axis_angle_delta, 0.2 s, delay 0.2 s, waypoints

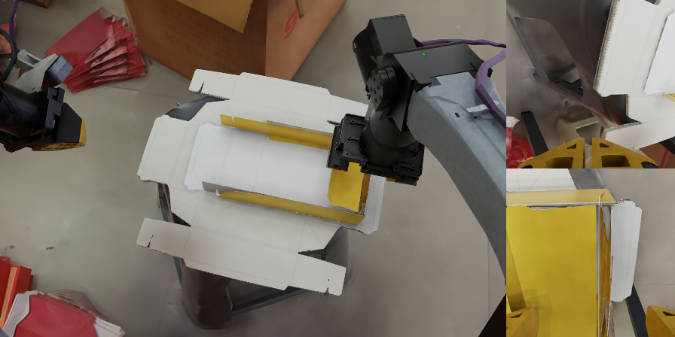R 357 -127 89, 1 0 -100, -12 -99 0, 59. L 361 288 86, 4 -51 -86, 12 -85 51, 0. Camera 118 7 700, 34 4 -94, 10 -99 0

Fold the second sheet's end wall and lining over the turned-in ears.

right position: -0.2 0.0 -5.1; rotation: -0.04 0.75 -0.67 0.7; gripper: 6.0
left position: 0.1 0.0 0.0
